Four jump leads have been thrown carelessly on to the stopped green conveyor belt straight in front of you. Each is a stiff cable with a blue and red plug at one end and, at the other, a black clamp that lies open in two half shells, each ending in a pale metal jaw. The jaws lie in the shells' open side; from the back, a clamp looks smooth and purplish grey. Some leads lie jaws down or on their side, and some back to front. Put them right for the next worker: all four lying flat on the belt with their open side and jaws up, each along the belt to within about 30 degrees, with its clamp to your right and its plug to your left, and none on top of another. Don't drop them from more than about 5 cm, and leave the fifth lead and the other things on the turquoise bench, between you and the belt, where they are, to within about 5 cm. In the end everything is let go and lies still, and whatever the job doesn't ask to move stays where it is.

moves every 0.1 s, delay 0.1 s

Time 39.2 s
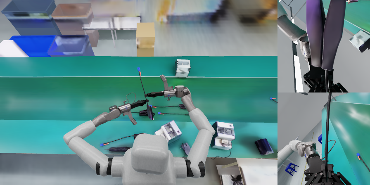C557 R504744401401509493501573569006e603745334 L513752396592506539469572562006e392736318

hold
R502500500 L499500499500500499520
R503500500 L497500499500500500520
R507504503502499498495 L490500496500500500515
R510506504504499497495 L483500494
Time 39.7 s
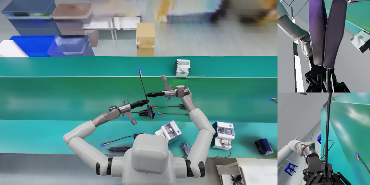C557 R505745402401510493503572569006e604744334 L512751395592505538470572562023e391736317

R515513510507499493495 L480500494
R519521512510497488495 L480501493
R520528518514497484495 L486501495
R518531520516497482495 L492502498
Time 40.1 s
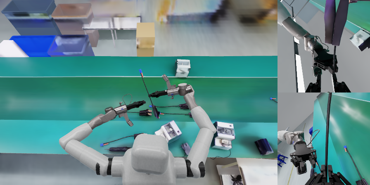C557 R513754406404525493511563577006e603739335 L505751392592505539470572562024e387734312

R518534521516497481495 L496502499
R519535521516496481495 L498502500
R518535520516496481495
R518535520516496481495 L499502501
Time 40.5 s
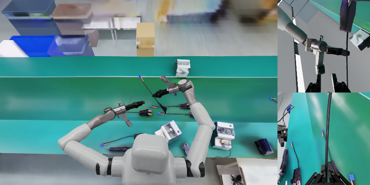C557 R522770415415553498522538590006e600733339 L504751391592505539470572562024e387734310

R518535520516496481495 L499502501
R518535520516496481495 L499502501
R518536520516496481495 L499501501
R517536520516496481495
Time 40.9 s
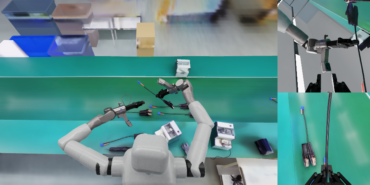C557 R531785425434575510525509597006e598731340 L504751391592505538470572562024e387734310

R517536519516496481495
R516537518516496481495
R516538518515496481495
R516539517515495481495
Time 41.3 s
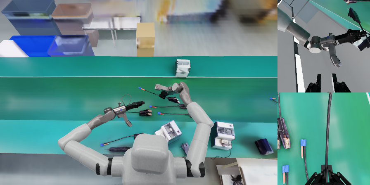C557 R541800435458586528519478596006e596732341 L504751391592505539470572562024e387734310

R515539516514495482495
R514540514513496483495
R509538510510497487495
R507537506507498490495
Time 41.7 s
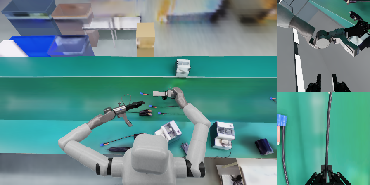C557 R549815443479587545506455589006e594735341 L504751392592505539470572562024e387734310

R503529503504498494495
R499523499
R498513499
R498508498
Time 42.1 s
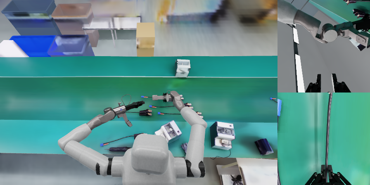C557 R551825445484586549501450587006e590740342 L504751392592505539470572562024e387734310

R497503498500500500515
R497501498500499500515
R497501498500499500512
R498501499
